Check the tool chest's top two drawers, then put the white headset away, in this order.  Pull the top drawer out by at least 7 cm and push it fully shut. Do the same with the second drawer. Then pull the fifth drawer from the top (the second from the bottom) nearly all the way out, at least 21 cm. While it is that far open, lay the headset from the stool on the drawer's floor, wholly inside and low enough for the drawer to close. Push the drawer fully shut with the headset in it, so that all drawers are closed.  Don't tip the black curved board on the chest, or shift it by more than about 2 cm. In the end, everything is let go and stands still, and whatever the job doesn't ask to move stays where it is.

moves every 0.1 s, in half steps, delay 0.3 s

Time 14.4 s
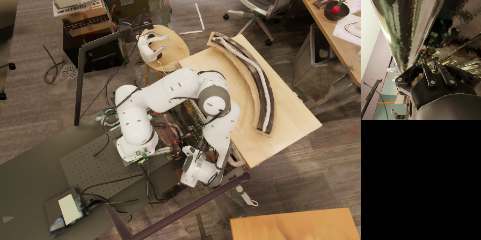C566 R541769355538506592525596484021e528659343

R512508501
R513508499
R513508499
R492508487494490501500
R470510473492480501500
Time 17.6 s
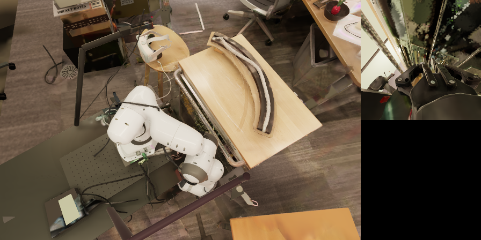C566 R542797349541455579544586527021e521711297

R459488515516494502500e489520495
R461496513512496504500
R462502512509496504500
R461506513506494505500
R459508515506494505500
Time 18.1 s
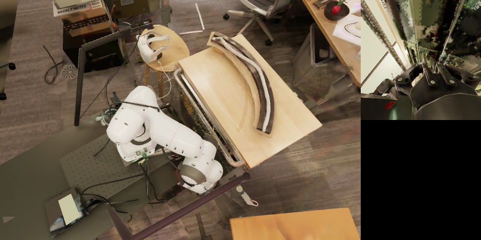C566 R542790350539446574546582535021e520711295

R463510513506494505500
R470510511505496504500
R479510505
R489506502
R495502496
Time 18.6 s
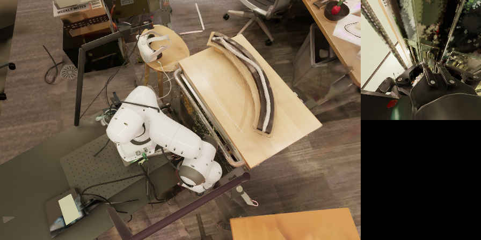C566 R539789351539445574544581538021e519711294

R501500496
R502502494
R502502497
hold
hold
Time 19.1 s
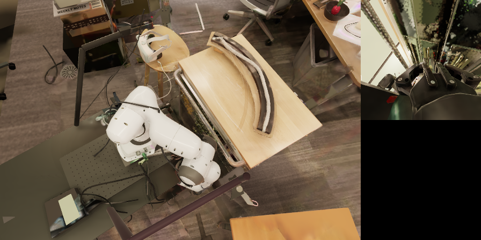C566 R537790352540444572543581540021e519713295

R496502505
R498500503
hold
hold
R508494506
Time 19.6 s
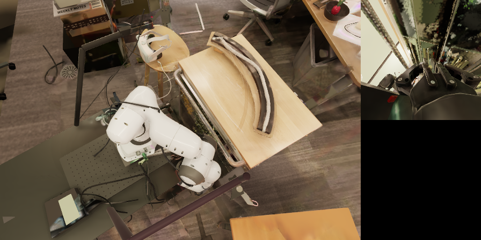C566 R537790352538444573543581540021e519713295

R517486515
R523480516
R530476519
R530474517
R526476512e505466489
R521480508e505470486
R516484505498504503500
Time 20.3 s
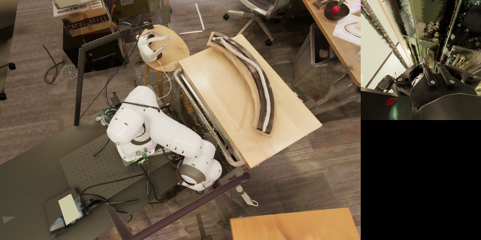C566 R538789354537443573544580541021e520713296

R515488503498504503500
R513490502496504505500
R513490502496504505500
R513492502496504505500
R510494500
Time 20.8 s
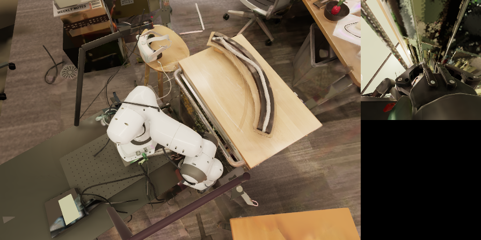C566 R539788354536442573544580541021e520711297

R507496497
R504500498
hold
hold
hold
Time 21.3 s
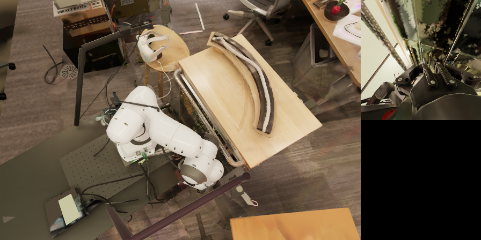C566 R541786354538444574544581539021e520709295

R502506501501500498479
R503508502501500498479
R503508502501500498482
R498500499504498498491
R490500493507500490491
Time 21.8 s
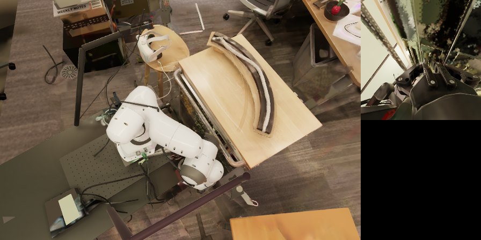C566 R541787355539445574543582538014e520708295

R479500488510502480491
R462500477512502474491
R443500469512502469491
R424500458511502471492e462554475
R418500453509502477492e462546470
R418500453508502481492
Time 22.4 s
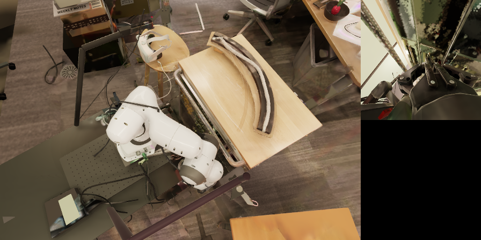C566 R541787355537444574547580537008e520710294

R430500460506500485492
R440500467507500487492
R449500471505498489492
R454500474505498489492e479524488
R456500476505498489492e477522484
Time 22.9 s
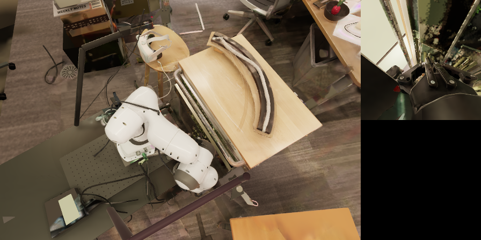C566 R531787349533440573555575537008e515713290

R456500476506498492492
R459500475506498492492
R460500476506498492492
R465500480505498494492
R470500483505498494492
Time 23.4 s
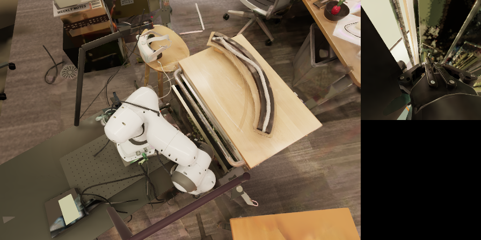C566 R527787347532439573556574538008e513714287

R475500484505498494492e484516491
R476500485505498494492e484516491
R476500485505500494492
R478500486505500494492
R481500489505500494492
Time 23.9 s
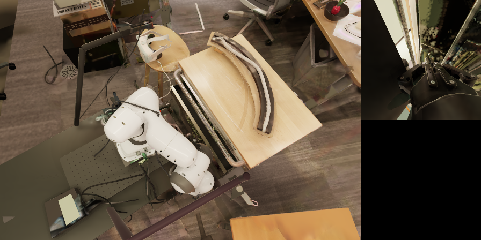C566 R525787346531439572556573538008e512715286

R489500492504500495492
R494500495
hold
hold
hold
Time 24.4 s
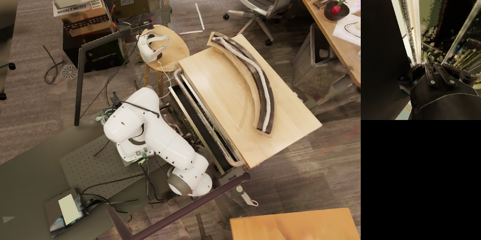C566 R522787344529437572558571539008e510716285

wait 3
R525500513
R548500525
R571500539499498504492
R592500550501498508492
R601500555501498513492
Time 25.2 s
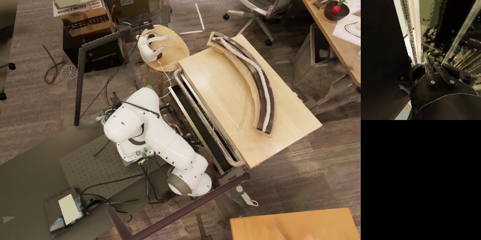C566 R522787344529436571559570539008e510717285

R599500554501496516492
R577500541501496516492
R564500534498496520492
R557500531496494526492
R552500527491494533492
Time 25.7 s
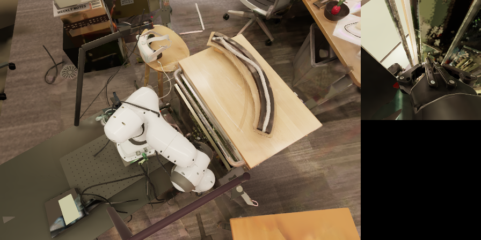C566 R534787351530435570559570541008e513717288

R552500527489494536492
R550500526488496533492
R548500525488496526491
R546500526490496520491
R546500526493496517491
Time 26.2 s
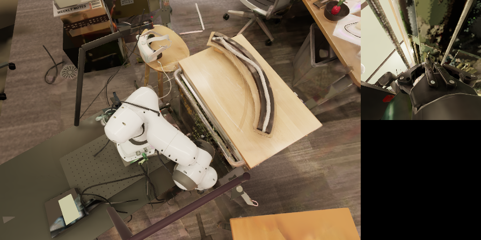C566 R539787353534438570551575541009e515715290

R542500523493496517491
R542500523494496515491
R542500523494496515491
R542500523494496515491
R542500523494496515491
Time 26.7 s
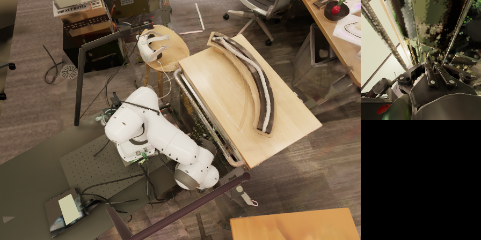C566 R541787355536439571549577541009e516713290

R542500523494496515491
R542500523494496515491
R542500523494496515491
R542500523494496515491
R542500523492496514491
R542500523492496514491
R542500523492496514491
R525500513492496514491
R509500504492496514491
R509498504492496514514
R508498503492496514512
R494510495492496514512
R480526490492498511500
R464572471479496522500
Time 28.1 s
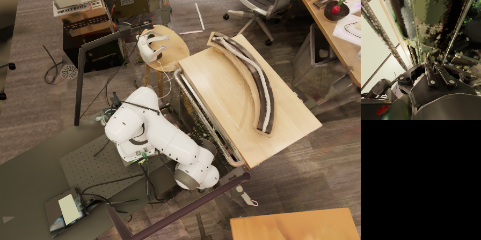C566 R541787355536439571549577541013e516713290

R448610455469494532500
R440644439461492541500
R441660428457490543500
R451670428454490543500e469522475
R459676434451490544500e471522479
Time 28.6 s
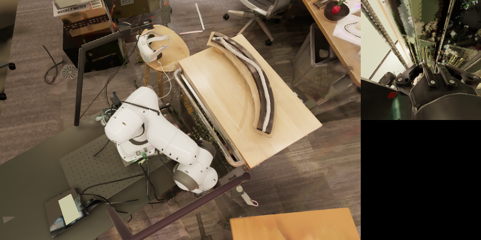C566 R535795349538448577540584536021e514714289

R474678447450492545500
R484676457452492546500
R498670476452496549500
R506664492454500550500e514506522
R517650517456504554500e529494531
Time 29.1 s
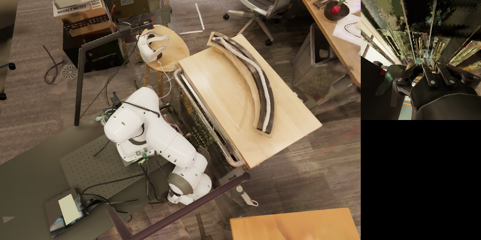C566 R524824336541482589516598512021e510718285

R529634536457506556500
R543604556462510556500
R548578570466510554500
R547546581471508551500
R545522582474508546500
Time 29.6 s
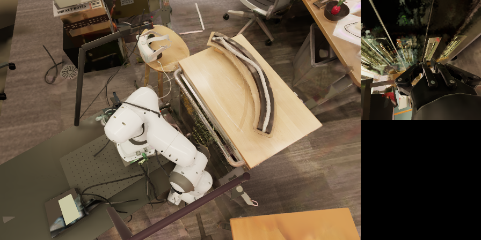C566 R526851335543517589487598487021e511719289

R533502571479506539500e555430547
R521490557483506534500e546432536
R504486532487504525500
R493486510489504519500
R486490499489504515500
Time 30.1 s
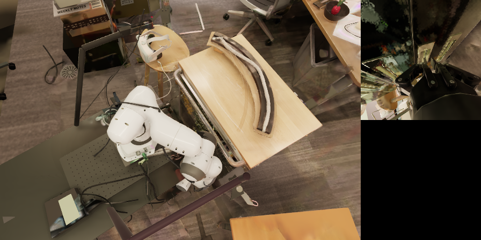C566 R537861351539539583463590475021e520715300

R485492497491504513500
R487492498492504511500
R487492498493502510500
R489490502494502508500
R490492503495500506500
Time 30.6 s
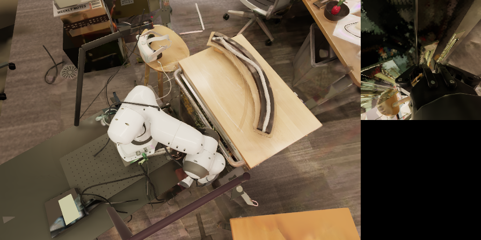C566 R538861352539542582460588474021e522712301

R491494506
R494498505
R498502503
R499504502
R500506500
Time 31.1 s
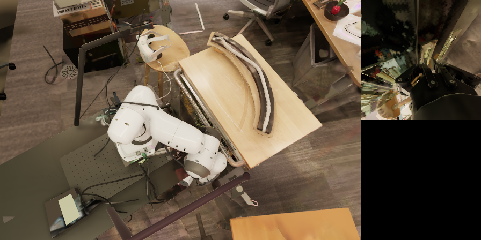C566 R537859352538547580456585471021e523709301

R501506498
R501506498
R501506498
R501506498
R501506498
R501506498
R501506498
R501506498
R498506499
R498504499
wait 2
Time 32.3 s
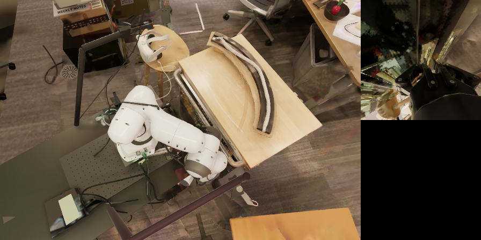C566 R537859352537547580456585471021e524709302

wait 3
R506506505
R514514508499502502500
R524522515
R530526519
R531526522
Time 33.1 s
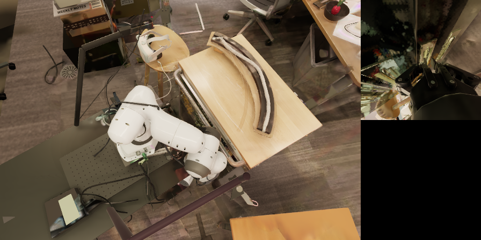C566 R537860352537547580456585471021e524710302

R529526521
R526524519
R527518517
R527508514500504500479
R522502511500504500479
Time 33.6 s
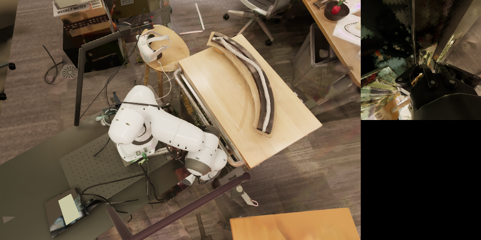C566 R540864354537548580456584470021e524712305

R516498509500504500482
R511500505499502502492
R487494493499502502492
R467490481499502502492
R437490464498502503492
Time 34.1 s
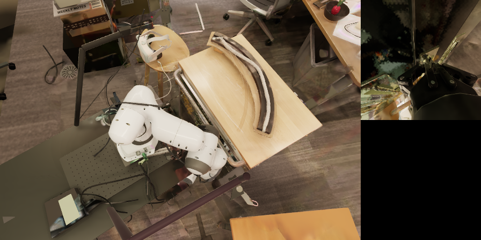C566 R542865356537547580456585471008e523714306

R409490449495502506492
R379490432493504507492
R360490421491504506492
R349490415491504506492
R346490413491504506492
R347490414492502504492
R352490418492502501492
